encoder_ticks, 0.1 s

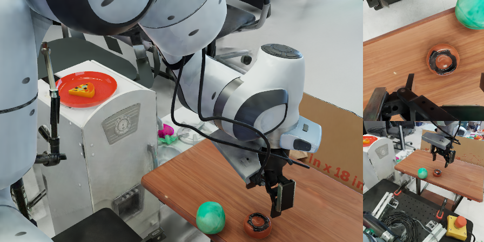R joints 10 14 -9 -135 3 148 14, 517 10 87, 0 0 -100, 26 97 0, 87. Camera -45 -404 751, 53 64 -56, 77 -64 0
2164,2202,1947,516,2077,3735,2208,87

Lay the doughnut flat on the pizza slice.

2164,2239,1951,516,2088,3767,2202,87
